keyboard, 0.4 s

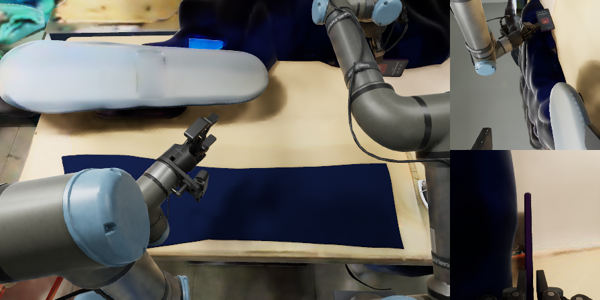R 496 876 803, 42 89 -18, -4 -18 -98, 13. L -57 697 426, 61 16 78, -15 98 -9, 87. Camera 960, -4 89 46, 100 5 0

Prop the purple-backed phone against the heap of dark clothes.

R> a6 r36 s8 z7
